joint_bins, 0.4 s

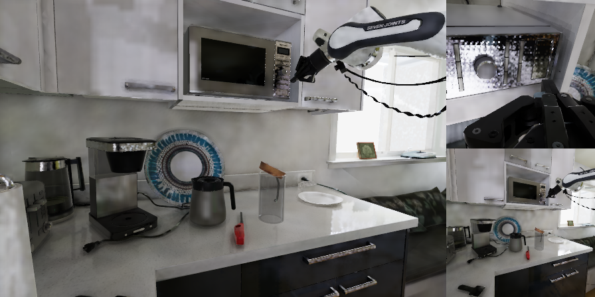R joints 20 -2 -14 -83 9 148 -101, 726 83 599, 90 18 -41, -40 -8 -91, 0. Camera -58 701 376, 93 -35 -8, -35 -94 1

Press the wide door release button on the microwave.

126 148 124 143 161 131 98 1
